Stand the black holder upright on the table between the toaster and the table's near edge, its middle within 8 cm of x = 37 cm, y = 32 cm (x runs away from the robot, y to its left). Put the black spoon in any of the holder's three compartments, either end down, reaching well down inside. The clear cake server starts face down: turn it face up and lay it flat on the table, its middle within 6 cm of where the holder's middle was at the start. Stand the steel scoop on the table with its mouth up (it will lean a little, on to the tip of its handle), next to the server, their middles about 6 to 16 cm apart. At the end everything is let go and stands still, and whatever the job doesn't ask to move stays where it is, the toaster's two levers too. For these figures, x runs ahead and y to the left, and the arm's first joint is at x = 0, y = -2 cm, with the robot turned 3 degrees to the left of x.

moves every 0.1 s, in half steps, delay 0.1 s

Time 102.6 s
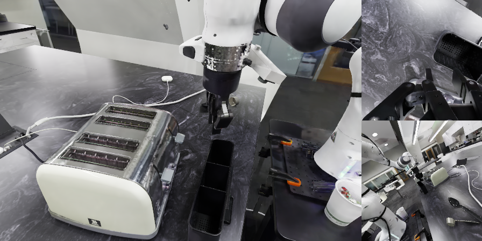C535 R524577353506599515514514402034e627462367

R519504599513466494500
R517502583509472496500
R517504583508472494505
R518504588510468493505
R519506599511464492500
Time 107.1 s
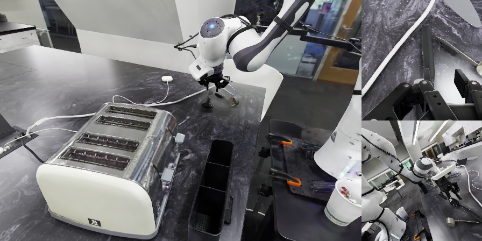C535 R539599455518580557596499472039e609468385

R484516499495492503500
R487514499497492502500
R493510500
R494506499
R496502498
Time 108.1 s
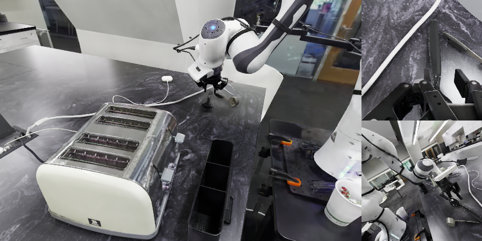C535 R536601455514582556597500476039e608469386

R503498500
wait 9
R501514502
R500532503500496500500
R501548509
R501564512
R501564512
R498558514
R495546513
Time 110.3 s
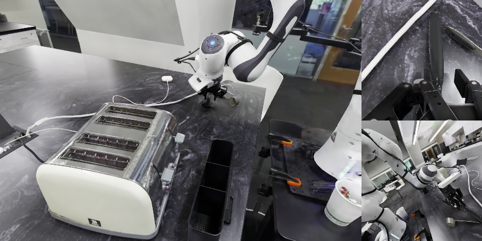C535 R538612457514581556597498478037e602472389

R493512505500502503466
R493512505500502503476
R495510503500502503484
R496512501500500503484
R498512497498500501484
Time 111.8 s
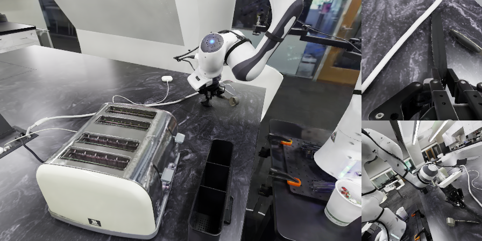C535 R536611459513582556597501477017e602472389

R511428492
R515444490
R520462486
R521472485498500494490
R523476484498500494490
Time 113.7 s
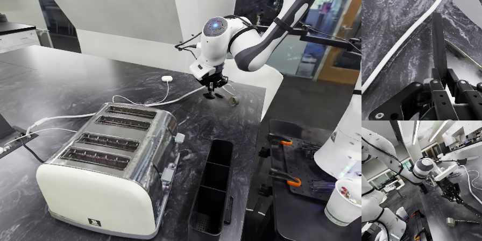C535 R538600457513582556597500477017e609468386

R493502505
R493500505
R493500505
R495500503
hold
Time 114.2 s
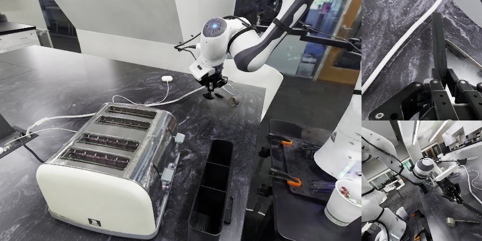C535 R537601458514582556597499477017e609468386

hold
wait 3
R496492473494502502490
R495484447491502504490
R492472423486500505490
R494458409483498504490
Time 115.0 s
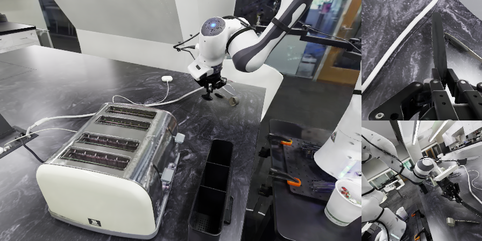C535 R535601454513584553597501475017e609468385

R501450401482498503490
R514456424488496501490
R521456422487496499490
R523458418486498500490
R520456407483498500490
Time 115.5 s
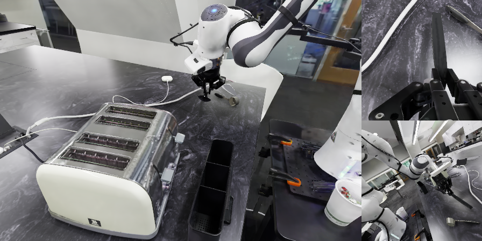C535 R531596440509589545597502475017e614466382

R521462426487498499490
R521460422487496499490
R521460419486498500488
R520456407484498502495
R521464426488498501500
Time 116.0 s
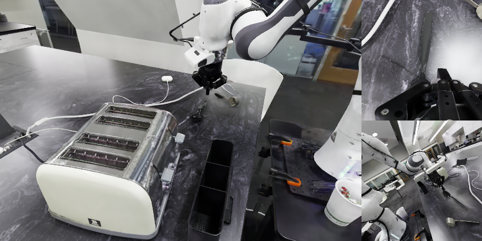C535 R529590427507593535597503474000e620464378

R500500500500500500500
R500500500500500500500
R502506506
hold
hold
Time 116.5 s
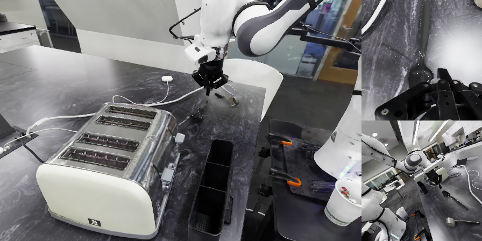C535 R529588422506594533596503473000e623463376

hold
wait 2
R495508513508500497517
R491516529517502493517
R484528546526506489536
R482534554531508485526
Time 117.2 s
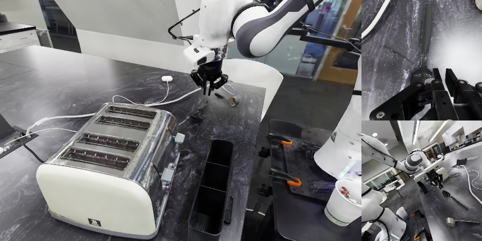C535 R528589424507593536596503474016e621464377

R483534552530510484522
R485534540525508487516
R489530530519508489506
R495526523516506491500
R498520518514504492500
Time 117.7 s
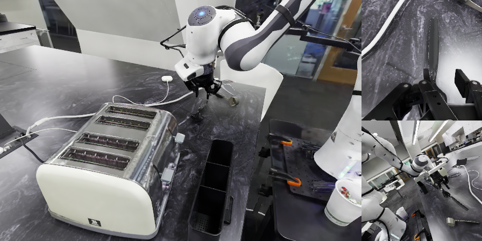C535 R525596430514587548596501471040e609467379

R500514517513504494500
R502512516513504494500
R503510515513504494500
R503512515512504496500
R504508512511504495500
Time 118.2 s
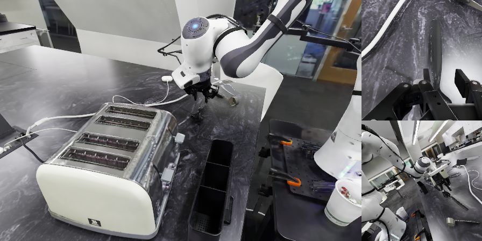C535 R524600432517584551595500470040e604469380

R503502510509502496500
R503496510508502497500
R504492509506502498500
R507490510506502498500
R506492508506502498500
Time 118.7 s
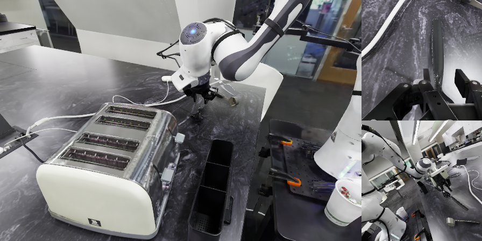C535 R524602432517583553595500469040e602470381

R505492507
R504494502
R503496500
hold
hold
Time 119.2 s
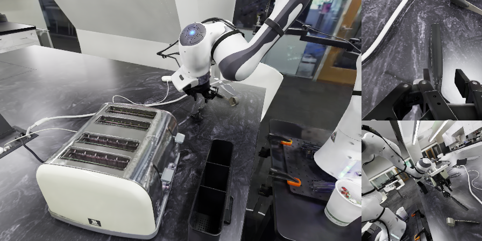C535 R524601433519582555595500468040e602470380

hold
R499516496
R499534491500502500500
R499552496
R501566502
R500564507
R494558509
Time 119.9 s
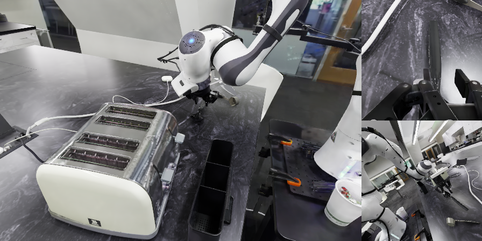C535 R526606433520581556594499467040e599472381

R491546509
R487536506
R488526504
R488520501
R489516498495498503461
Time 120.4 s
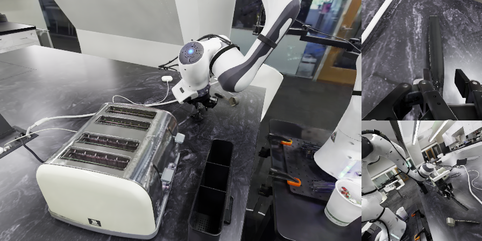C535 R526612434521580556594498467040e596474382

R489514498495498503461
R489514498495498503464
R492512499497500502475
R496510501497500502483
R497510500497500502483
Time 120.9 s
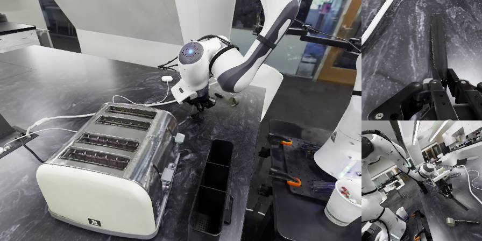C535 R525612434520581555594499467018e595475382

R499510498498500501483
R500510497
R502510496
R502510496
R502510496
R502498496
R502486496
R502466496
R502446496
R505430497
R508416494
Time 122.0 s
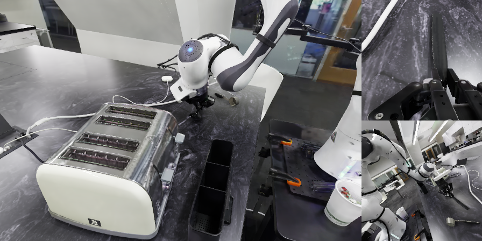C535 R524611435518581555595501467018e596474382

R515428494
R519444492
R522462489498502494490
R525472487497502492490
R526476489497502492490
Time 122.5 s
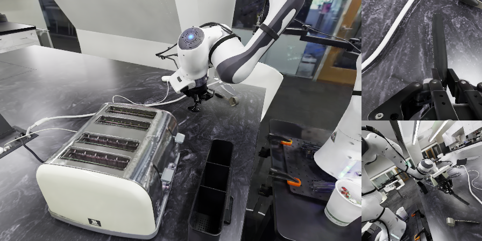C535 R522604436516582555595503468018e600472381

R526476489497502492490
R520476491
R516482491
R511490495
R508498497
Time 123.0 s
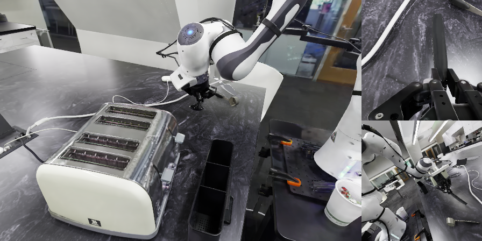C535 R524601434520582554594499467018e602471381

R504502499
R501504502
R497504502
R496504501
R496502501
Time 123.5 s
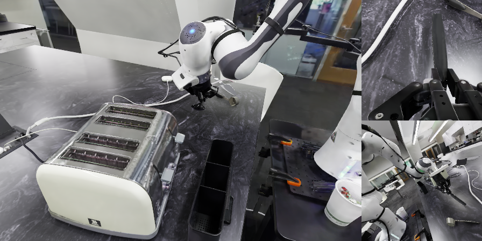C535 R526601434520582554594499467018e603470381

R496502501
R496502501
R496502501
R496502501
R496502501
R496502501
R496502501
R496502501
R496502501
R496502501
R494492475495498503490
R491482450489498505490
R493470424483498507490
R496456412480498507490
R503448407480498507490
R513458432486498505490
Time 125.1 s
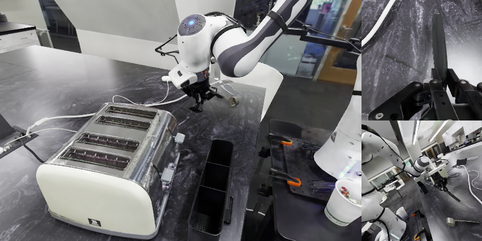C535 R522598424517587547594499467018e605469379

R520458432485498503490
R524458429484500502490
R521454416481500504490
R523462435487500502490
R526458433487498502490
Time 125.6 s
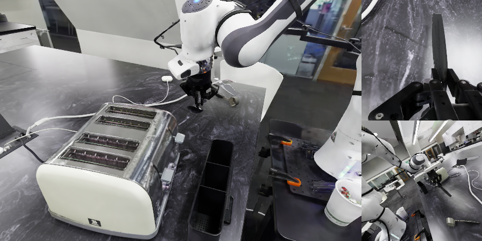C535 R520592410512593536595500468018e612466376

R527458427486498500490
R525454418481498501490
R525462438487498499490
R525460435488498501490
R525458428486500500490
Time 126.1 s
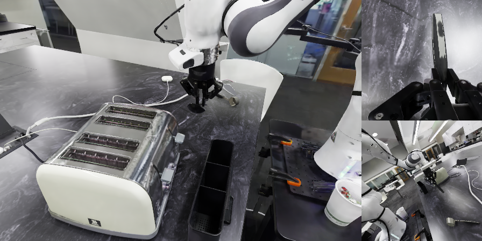C535 R519586397509596526595500468018e618464373

R524456417482500503490
R524464437486500500490
R524462437487498502490
R525460431484498502490
R524458419481498501490
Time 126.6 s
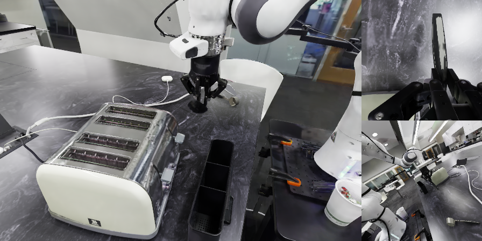C535 R519579384505599516595500469018e624463371

R525466438486498500490
R524464437487498502490
R523462432484500502490
R524458419481500501490
R523466439487498499490
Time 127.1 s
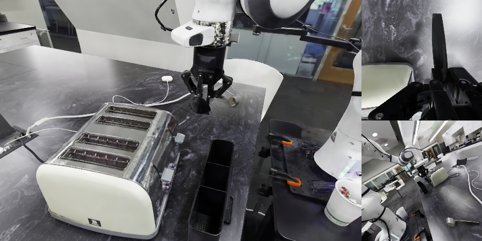C535 R518573371502600505595500469018e629462370

R521464436487498502490
R519462430484498502490
R518458418480498502490
R519466440486498500490
R517466437486498500490
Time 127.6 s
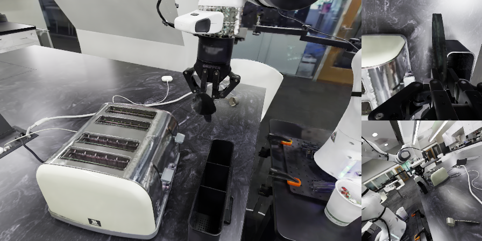C535 R518567357498600494595500469018e633461369

R515464431484498502490
R513460418482498503490
R512466438487498502490
R511464436487498502490
R509464430482498503490
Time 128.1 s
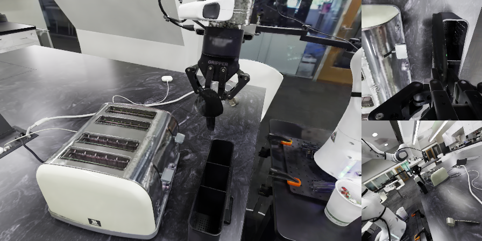C535 R518562344495599484595500470018e636461368

R507460417481498504490
R507470437485498503490
R505470435485498503490
R502472427483500504490
R500468414480500507490
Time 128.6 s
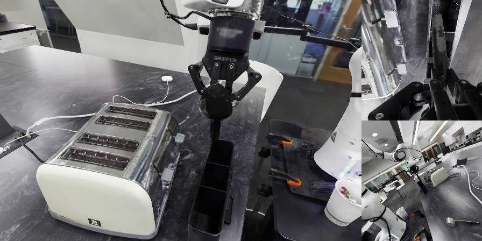C535 R519556331493596473596499471018e638461368

R501476436486500505490
R501484433486498505490
R501490436485500506490
R500494434485500506490
R499500440487500506490
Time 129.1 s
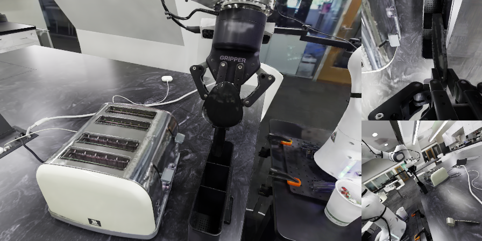C535 R518552317490592463596499471018e638461367

R502506457491498504490
R501520474494498502490
R502530486
R503536493
R503536493498500501490
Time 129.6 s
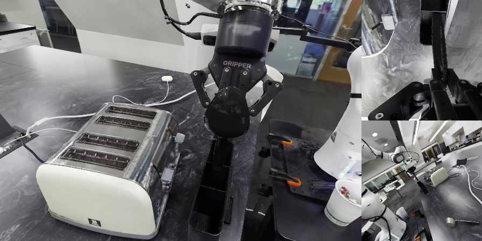C535 R518552310488590458596499471018e637461367

R503534493
R505530494497500502490
R505530494
R507526495
R507520495
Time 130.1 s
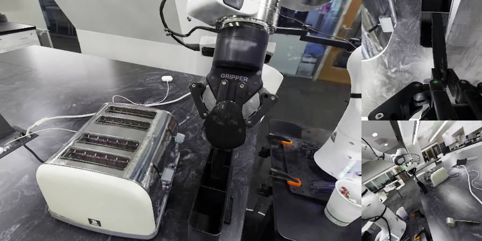C535 R517557309487589456596500471018e636461367

R506514498
R506512498
R506510498
R506510498
R506508498
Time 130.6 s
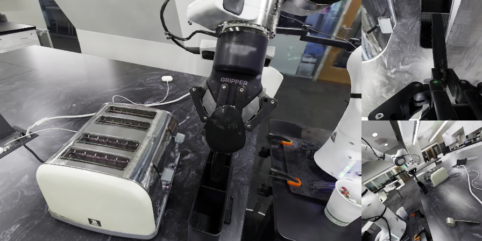C535 R518558309487589456596500471018e635461367

R504506499
hold
hold
hold
hold
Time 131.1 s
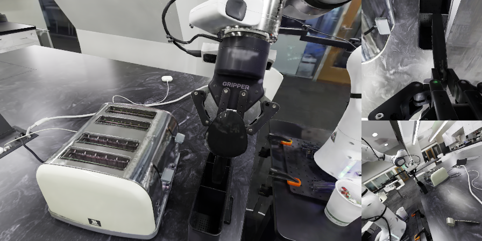C535 R518559309487589456596500472018e635461367

hold
hold
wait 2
R503514508
R506528515
R507556524
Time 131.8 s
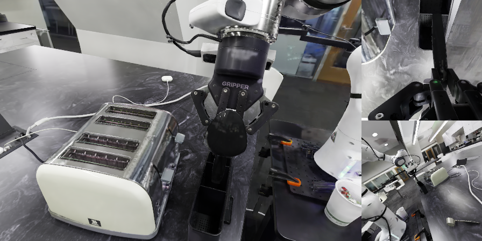C535 R518560309487589456596500472018e635461367

R508578529
R506572523
R505578521
R504574519
R502568516
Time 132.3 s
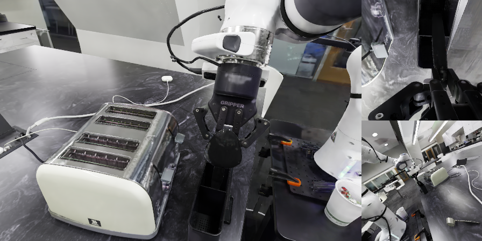C535 R520571314487589456596500471018e633461367

R502562516
R501552512
R500544510
R500534507
R499530506
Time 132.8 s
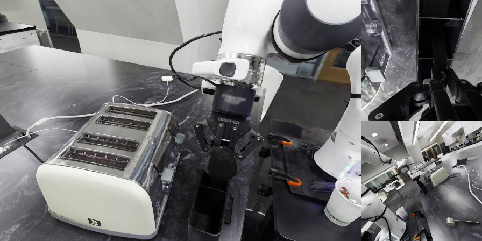C535 R521581317487589456596500471018e628462366

R498526504
R498524504
R498522504
R498522504
R498522504
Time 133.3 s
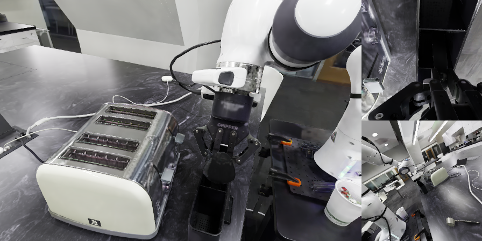C535 R521585318487589456596500471018e626462366

R498518501
R497514500
R496508498
R496508498500500500517
R497508500499500498517
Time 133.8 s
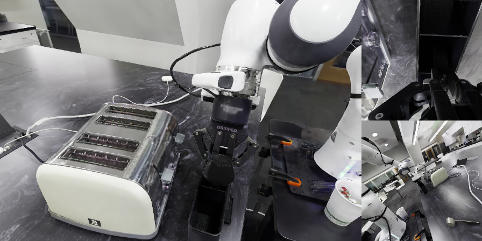C535 R521587319487589456596500471018e625463366

R499508498499500498517
R497506500500500500507
R496502498
R496500498
R498498497
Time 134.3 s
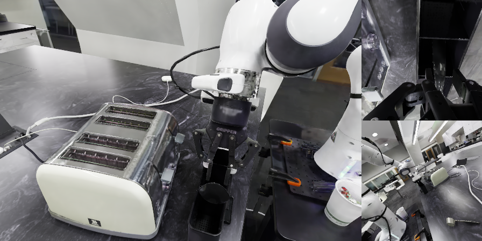C535 R521588319487589456596500471034e624463366

R498498497
R496498498
R497498500
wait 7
R504476512
R507450524
R516424550500508493500
R529404572501518487500
R539414590503528480500
R546432600504536478500
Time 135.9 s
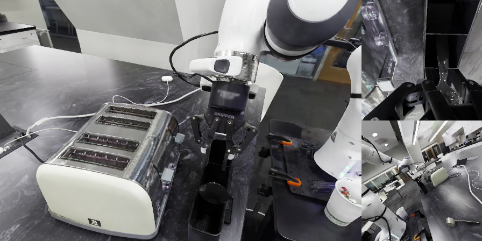C535 R520580324486589456594498467034e629462367

R549460586505532479500
R555482588507534478500
R558492592507536475500
R553496582508532477500
R552496588507534478500
